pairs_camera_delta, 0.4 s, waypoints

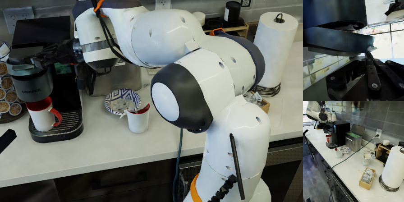R -372 -125 1051, -96 13 25, -14 56 -82, 0. Camera 974, 0 -75 -66

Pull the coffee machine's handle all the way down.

position x=+5 y=+16 z=+0 rotation rx=-0.4 ry=+0.9 rz=+0.2
